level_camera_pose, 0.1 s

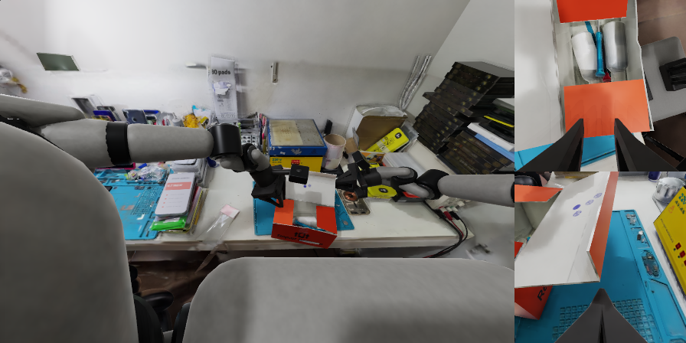R 250 450 372, -91 41 6, 7 0 100, 0. L 67 415 285, 47 87 -15, -29 0 -96, 25. Base. Camera 549, 0 72 70, 100 0 0
R563612343409541506507500600000 L517604321547587485471500404025 B500500500

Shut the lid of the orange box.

R557609341409540503503501600000 L510598324548587486470501405050
